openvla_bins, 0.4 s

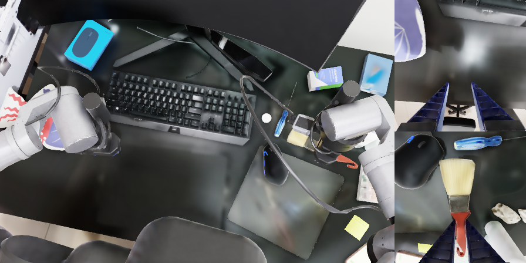R 344 49 1064, 1 25 97, 48 -85 22, 19. L -246 56 1029, 1 25 97, 100 5 -2, 45. Camera 1121, 0 -25 -97

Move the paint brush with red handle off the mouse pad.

137 123 156 128 125 118 0 148 138 127 127 130 138 110
